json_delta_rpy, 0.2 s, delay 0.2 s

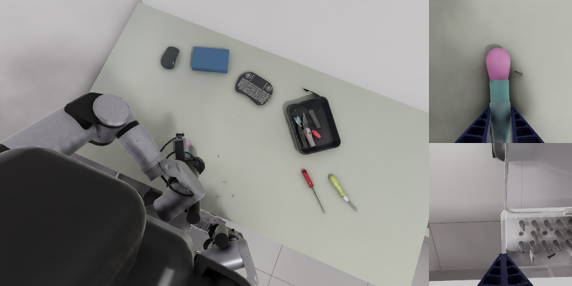R 44 -240 -42, 0 0 -100, 0 100 0, 2. L 227 -13 18, 44 24 -87, 48 -88 0, 21. Camera 185 -142 885, 15 7 -99, 39 -92 0

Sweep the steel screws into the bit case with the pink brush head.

{"right": {"grip": 0.00}, "left": {"grip": 0.08}}
